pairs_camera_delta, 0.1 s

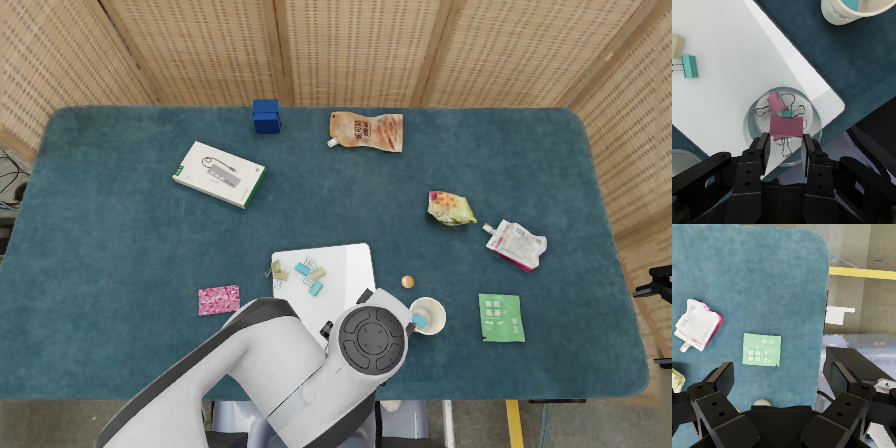R 449 146 563, -3 36 93, 5 93 -36, 85. L 29 233 706, -2 36 93, 78 59 -21, 28. Camera 869, 2 -36 -93

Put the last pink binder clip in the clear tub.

R: position x=+0 y=+0 z=+0 | L: position x=-11 y=+18 z=+36 rotation rx=-0.2 ry=-0.5 rz=-0.6 grip=-28
